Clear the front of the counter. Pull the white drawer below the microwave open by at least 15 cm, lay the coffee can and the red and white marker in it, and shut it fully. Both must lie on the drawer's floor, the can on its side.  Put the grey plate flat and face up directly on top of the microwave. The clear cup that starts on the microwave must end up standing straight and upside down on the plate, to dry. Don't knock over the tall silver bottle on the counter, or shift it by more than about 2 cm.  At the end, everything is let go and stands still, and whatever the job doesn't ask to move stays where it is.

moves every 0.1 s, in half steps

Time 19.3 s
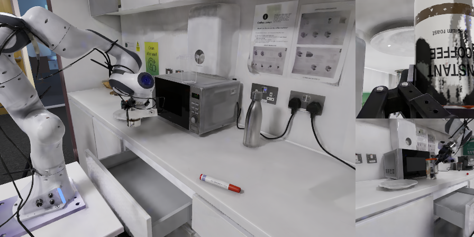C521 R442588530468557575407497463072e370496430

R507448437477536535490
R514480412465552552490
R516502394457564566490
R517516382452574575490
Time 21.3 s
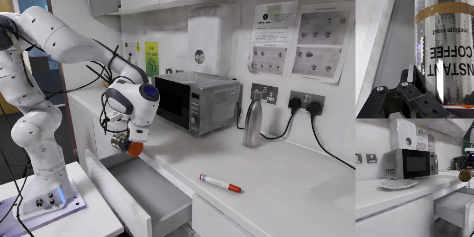C521 R451613463466581548566484573072e372495438

R502628461469536532490
R502634473479522521490
R501636482485512514490
R502634492493508510490
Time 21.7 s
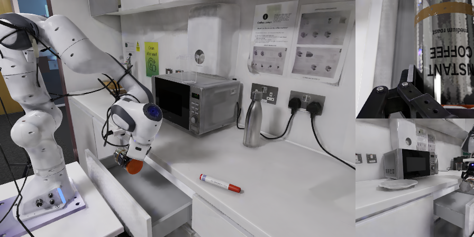C521 R450631459464582544575498566072e386496441

R505634497496504505490
R504622499
R504608499
R504586501
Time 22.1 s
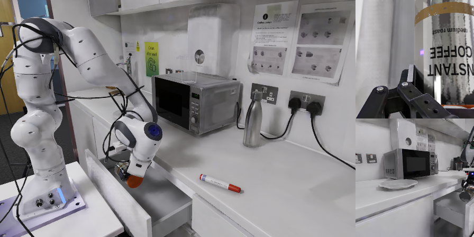C521 R450648458463582544576500565072e400500443

R508566502
R511554504
R512548502
R511548504
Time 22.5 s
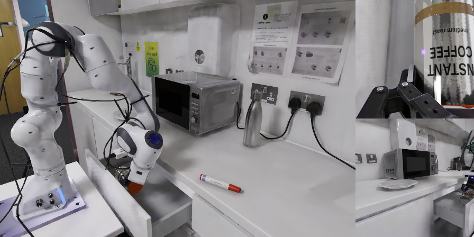C521 R450654458463582543576500565072e407503445

R510548503
R508538502
R508528502
R508518500
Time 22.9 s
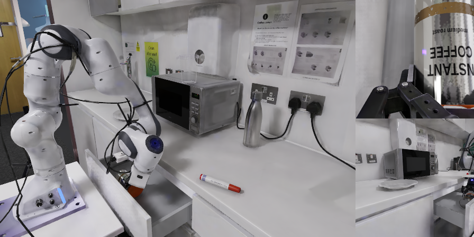C521 R450658458462582543576500565072e411504445

R508512502
R508510502
R506510502
R504508501
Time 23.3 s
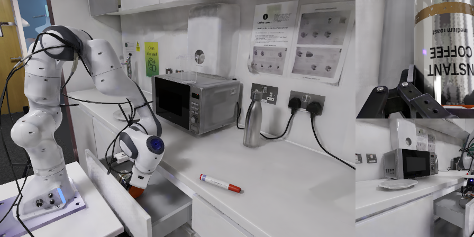C521 R451659459463582543576500565072e412505446

R502506499
hold
hold
hold
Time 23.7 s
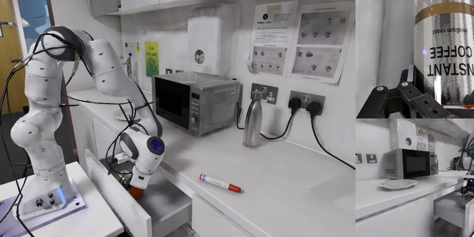C521 R451660459463582543576500565072e413505446

R499500498500500500515
R499500498499500502515
R499500498499500502515
R498500499499500502509
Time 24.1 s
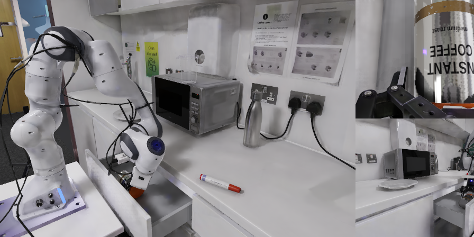C521 R451660458463582543576500565087e413506446

hold
hold
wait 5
R499470498
R502444494
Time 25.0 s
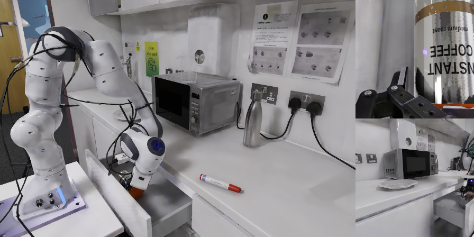C521 R451659459462582543576501565087e412505445

R506394487
R508352481
R511322476
R512310474499502496500
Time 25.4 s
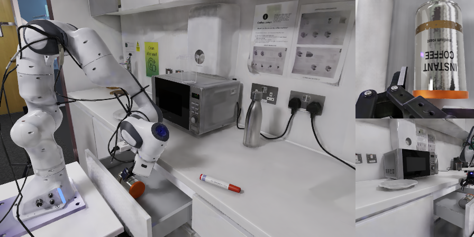C521 R454642456460581543575502566087e400500443

R528328463497502491492
R544350453493500488492
R572382434489498482480
R597404421486496479486
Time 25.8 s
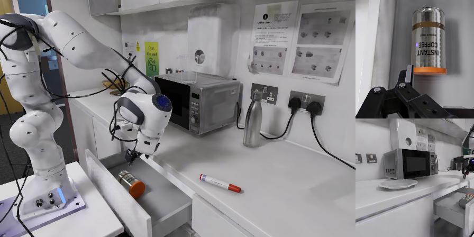C521 R462620449467586540574497567071e386496440

R617422412484494476476
R628430409482490478486
R639444409479486479485
R649454410477482480495
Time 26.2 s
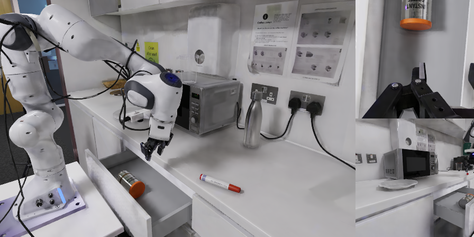C521 R481608437479593531572493569050e388497439

R658470412474478484500
R665480412472476483500
R671488412472474483500
R676492409474474484500
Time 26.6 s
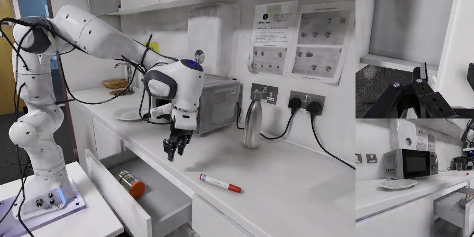C521 R502603426486598516564496576049e400500440

R677494406476476482500
R677494401477476480500
R662496407481478482500
R647496415482480484500
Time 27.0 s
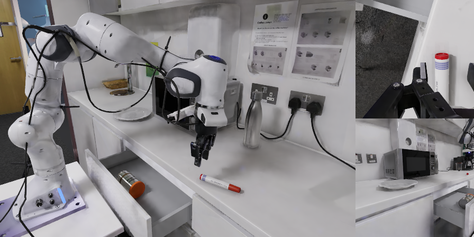C521 R524601414494600506557498582049e415507440

R617496431485484487500
R596496446487486488500
R566498464490490493500
R542498477494492494500
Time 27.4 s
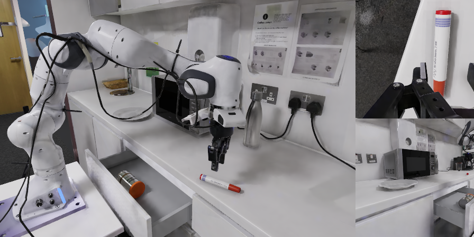C521 R535601407498600502554500584049e423512439

R527498485495492496500
R519498487497494497500
R516496488497494497500
R514498490497494497500
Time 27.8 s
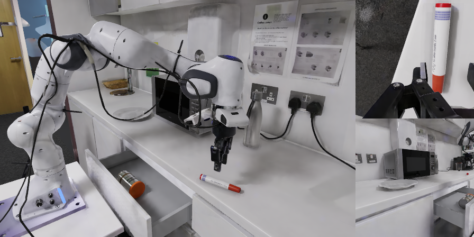C521 R537601407499600501552500585049e424513439

R511498491
R508500494
R506502495
R504502499
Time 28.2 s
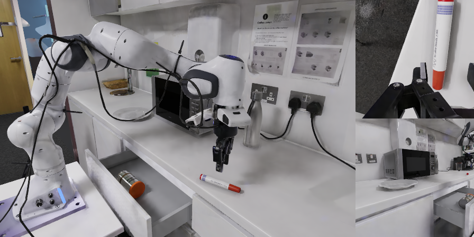C521 R538601406499600500551500586049e425514439

hold
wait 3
R494520505500502500500
R491542508
R489568509500504500500
